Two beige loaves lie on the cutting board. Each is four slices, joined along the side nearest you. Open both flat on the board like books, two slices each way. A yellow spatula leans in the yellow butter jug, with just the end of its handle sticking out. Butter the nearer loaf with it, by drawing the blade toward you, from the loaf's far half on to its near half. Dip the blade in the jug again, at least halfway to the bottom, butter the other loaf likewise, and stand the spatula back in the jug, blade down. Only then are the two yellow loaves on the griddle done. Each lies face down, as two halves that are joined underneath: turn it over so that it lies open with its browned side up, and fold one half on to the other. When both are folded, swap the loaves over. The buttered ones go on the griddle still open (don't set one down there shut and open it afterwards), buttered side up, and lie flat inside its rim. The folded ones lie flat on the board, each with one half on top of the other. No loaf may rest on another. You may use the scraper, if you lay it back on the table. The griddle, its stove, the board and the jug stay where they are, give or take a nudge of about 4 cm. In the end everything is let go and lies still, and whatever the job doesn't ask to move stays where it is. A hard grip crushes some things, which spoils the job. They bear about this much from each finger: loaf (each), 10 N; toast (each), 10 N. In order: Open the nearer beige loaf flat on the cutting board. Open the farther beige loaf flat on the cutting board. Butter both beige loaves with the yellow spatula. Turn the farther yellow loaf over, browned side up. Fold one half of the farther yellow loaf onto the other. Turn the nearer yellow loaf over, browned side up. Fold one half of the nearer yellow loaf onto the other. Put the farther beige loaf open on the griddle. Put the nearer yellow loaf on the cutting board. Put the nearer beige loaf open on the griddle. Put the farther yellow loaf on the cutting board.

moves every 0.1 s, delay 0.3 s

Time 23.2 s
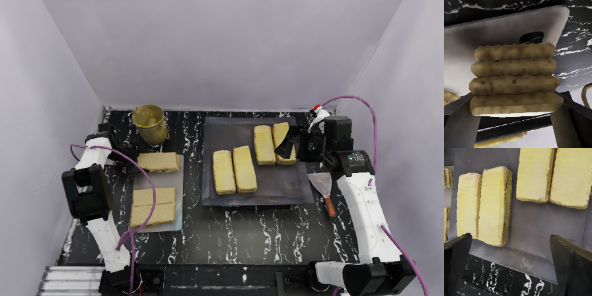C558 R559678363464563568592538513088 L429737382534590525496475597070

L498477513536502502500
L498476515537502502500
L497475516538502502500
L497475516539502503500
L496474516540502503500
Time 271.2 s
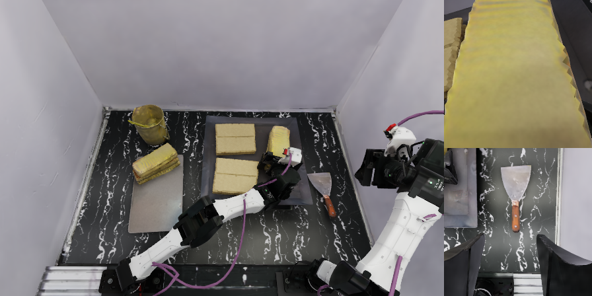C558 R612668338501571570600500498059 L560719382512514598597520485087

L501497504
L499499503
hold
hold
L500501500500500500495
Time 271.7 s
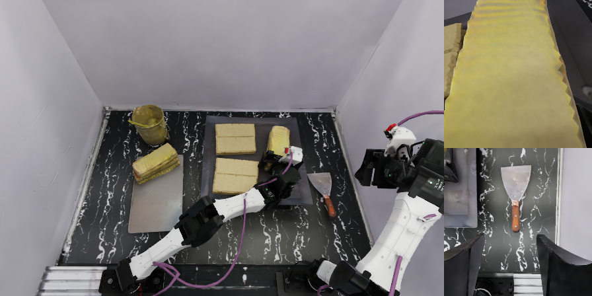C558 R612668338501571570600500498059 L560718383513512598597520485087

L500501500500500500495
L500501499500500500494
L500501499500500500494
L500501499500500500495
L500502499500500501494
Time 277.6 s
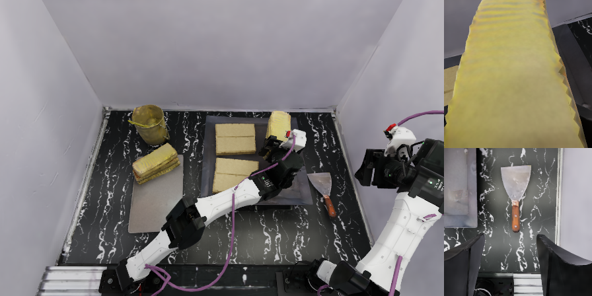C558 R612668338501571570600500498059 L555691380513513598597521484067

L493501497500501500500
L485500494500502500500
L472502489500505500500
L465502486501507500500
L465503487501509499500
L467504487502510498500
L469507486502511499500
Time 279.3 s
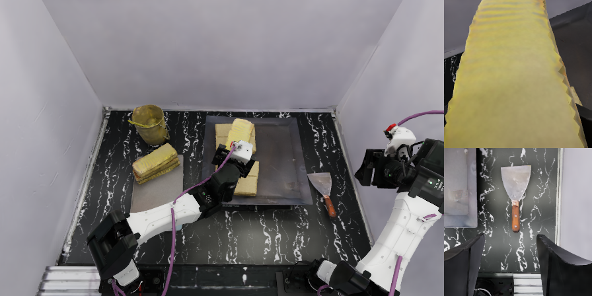C558 R612668338501571570600500498059 L515684367528511595594517471067

L479519487500511505500
L479520486499512505500
L473527483498514506500
L479525487498512506500
L480523486498512506500
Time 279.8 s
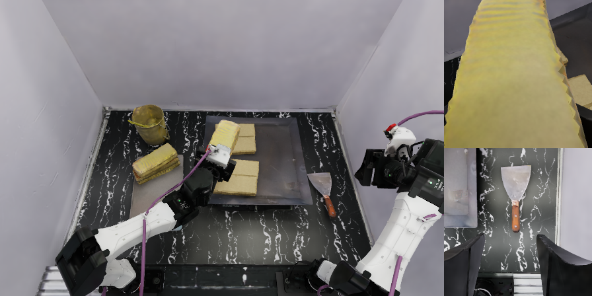C558 R612668338501571570600500498059 L503683361535509593592516464067

L481525485498514507500
L475532482496515508500
L481532486495513508500
L482530485496514507500
L484530484495515507500
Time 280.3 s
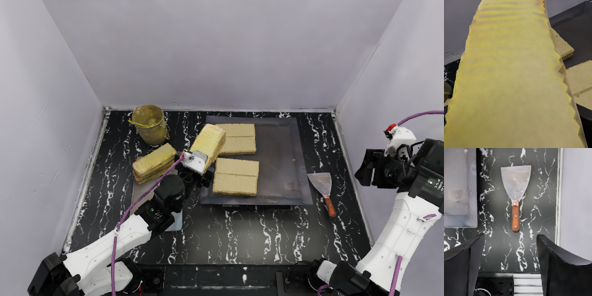C558 R612668338501571570600500498059 L486681355542506590589515457067

L477536482494516508500
L483534486494514508500
L486532485494516507500
L487533484493518507500
L481536482492519507500
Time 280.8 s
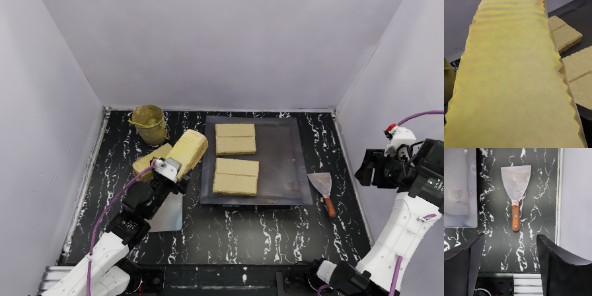C558 R612668338501571570600500498059 L470680350546504589587516454067

L485535486492516506500
L488535485492518505500
L488538484492520505500
L481540482491521504500
L486537486491518503500
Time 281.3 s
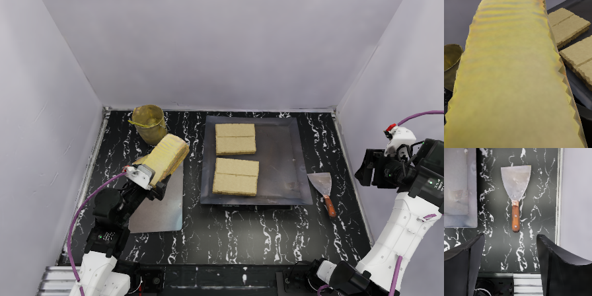C558 R612668338501571570600500498059 L457679345552504586584519449067

L493542487492521501500
L495550488492523500500
L488557489492523499500
L490550492492518498500
L499554494492519497500
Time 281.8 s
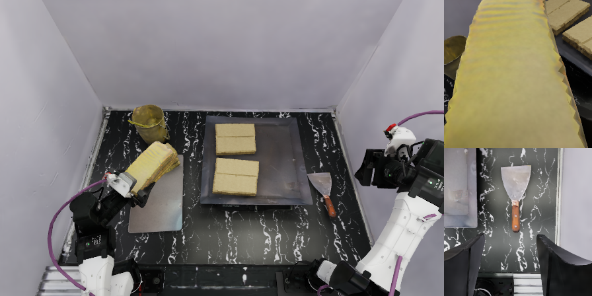C558 R612668338501571570600500498059 L446683340557506582579523443067

L504558493493520496500
L503564494495521495500
L501558494494517494500
L504561493494515492500
L509558490496515492500
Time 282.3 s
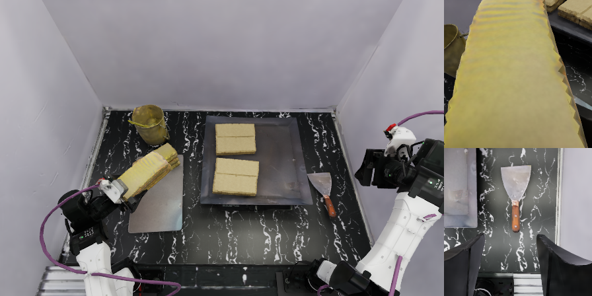C558 R612668338501571570600500498059 L439695340565511575571525435067

L513547489498514491500
L515549489496512489500
L517544489498510489500
L518545490498509488500
L518546491498509487500
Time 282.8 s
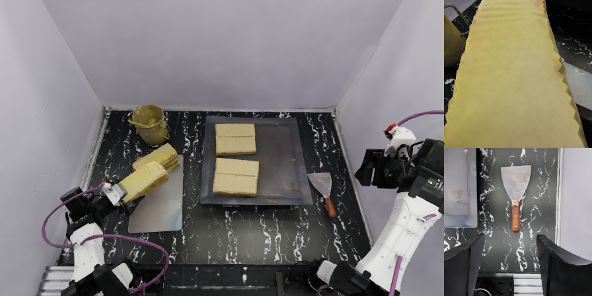C558 R612668338501571570600500498059 L434713342570517569565524428067

L518533491499508488500
L517529491499508488500
L518526490500508489500
L519526489498508487500
L521527486496508486500
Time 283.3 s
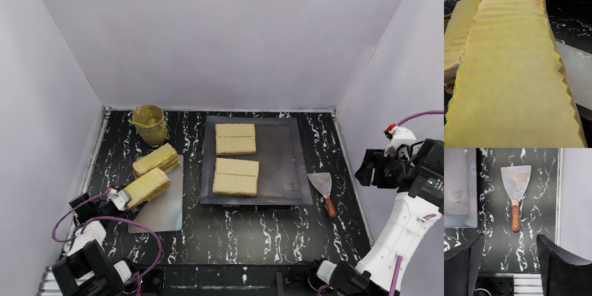C558 R612668338501571570600500498059 L433725343570517569564525428067

L522523485496508486500
L522521485496509487500
L523520483495509486500
L524520482494509486500
L524520482495509486500
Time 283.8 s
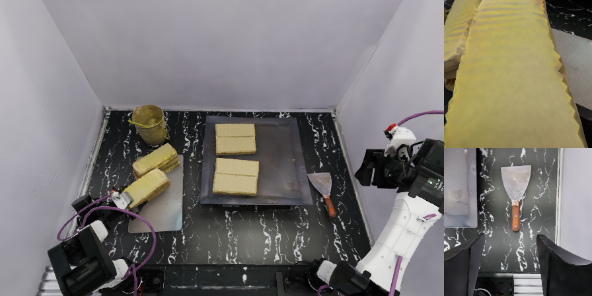C558 R612668338501571570600500498059 L432731345570516570565528429067

L525521482495509486500
L526521481495509486500
L526519480494509486500
L526515480495509486500
L525513479494509486500
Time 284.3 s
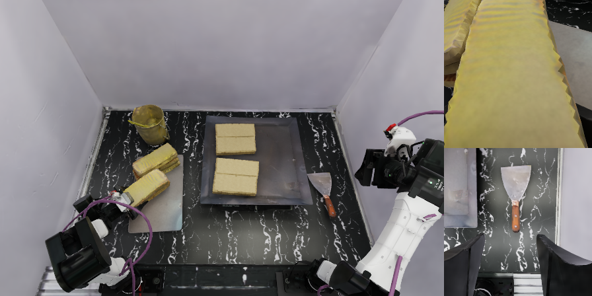C558 R612668338501571570600500498059 L431734346570516570565528429067

L526513479494509486500
L526513478493509485500
L526513478493509485500
L527514477492509485500
L525512479493509486500
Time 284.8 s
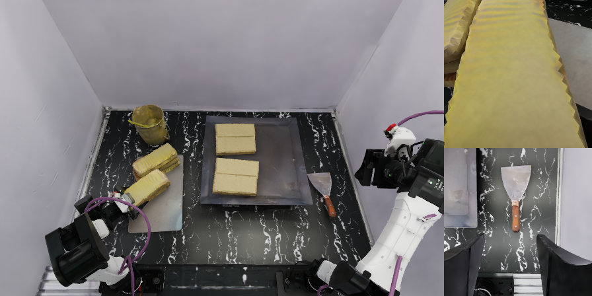C558 R612668338501571570600500498059 L431735347569516570564530430067

L520506484496508489500
L514503489497506492500
L509501492498504495500
L506501494498502496500
L504501496498501497500
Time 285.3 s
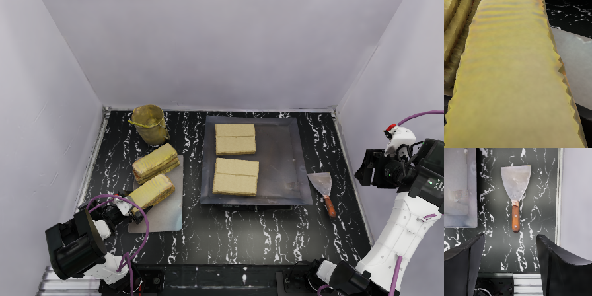C558 R612668338501571570600500498059 L436737343575512565562520425067

L502501498
hold
hold
hold
hold
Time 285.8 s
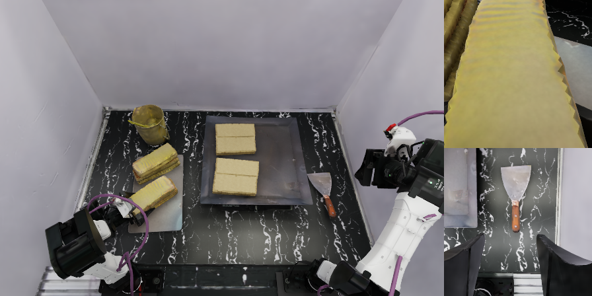C558 R612668338501571570600500498059 L438737341577510563561518423067

hold
hold
L498501501
L498501501
L498500501
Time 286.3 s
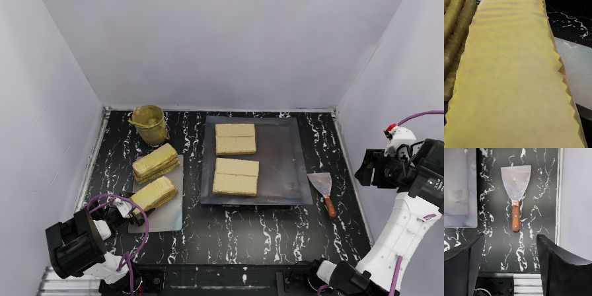C558 R612668338501571570600500498059 L438737341577510563561517423067

L498500501500499501521
L498500501500499501521
L498500501500499501516
L498500501
L498500501
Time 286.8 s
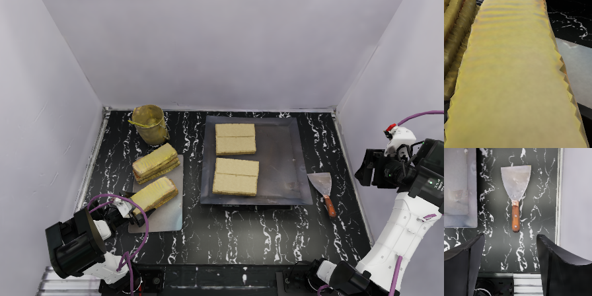C558 R612668338501571570600500498059 L438738341577510563561516423087

L498500501
L498500501
L498499501
L498499500500499502500
L496497497499499504500
L495495495498499505500
L490492493498499507500
L486492492497498507500
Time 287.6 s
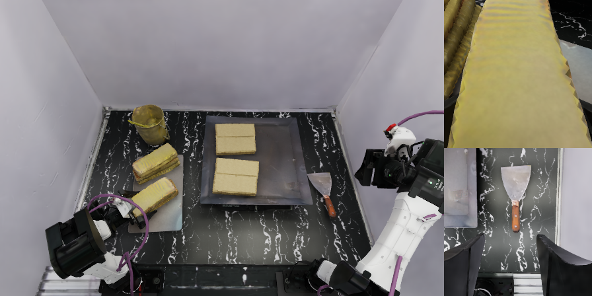C558 R612668338501571570600500498059 L439737340577510563561514422087

L485493488495498507500
L488494483494499507500
L489491482494500508500
L490488482494500508500
L494481483493500510500
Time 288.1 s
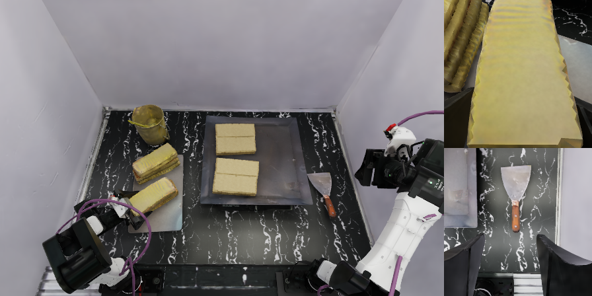C558 R612668338501571570600500498059 L434734338575517565562517424087

L497476485492500511500
L498470487491499512500
L497468488489498512500
L500464489485497512500
L502459488482496512500
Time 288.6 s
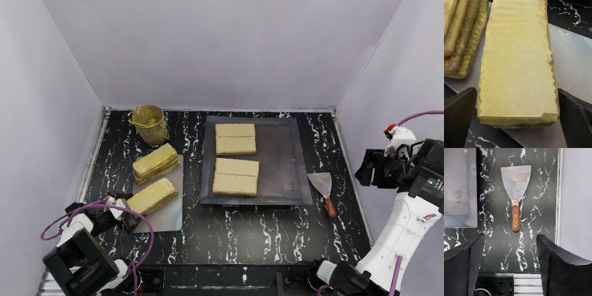C558 R612668338501571570600500498059 L431728333571527565562520424087

L499449490484496509500
L491443491486495505500
L491462492487495501500
L496484492489497498500
L500502491490498497500
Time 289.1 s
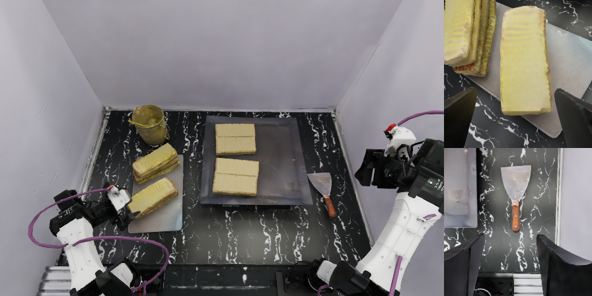C558 R612668338501571570600500498059 L430707332563546563559526423087

L499505494493498498500
L497503498495498499500
L496501500497498500500
L496501500
L497499501
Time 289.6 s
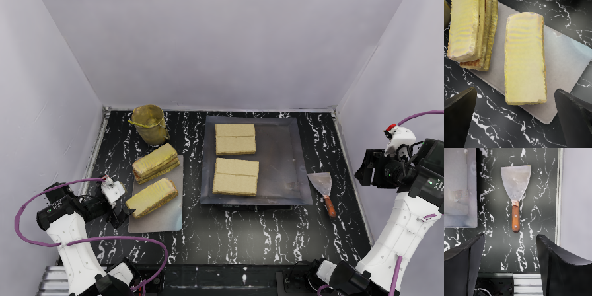C558 R612668338501571570600500498059 L430702330562549561560520423087

L498498501
L499497502
L499497502
L499498501
hold
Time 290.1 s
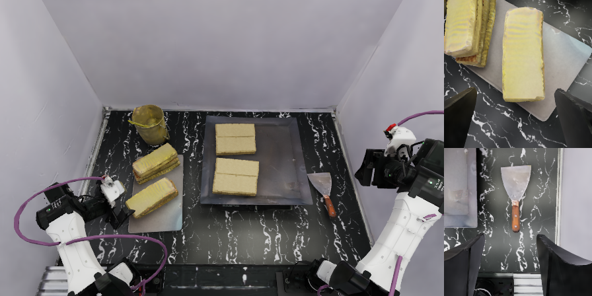C558 R612668338501571570600500498059 L429703329561551560562517423087

hold
hold
hold
hold
hold
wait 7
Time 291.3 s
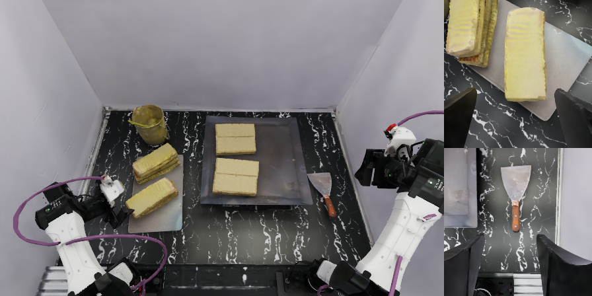C558 R612668338501571570600500498059 L429702329561551561562518423087

done
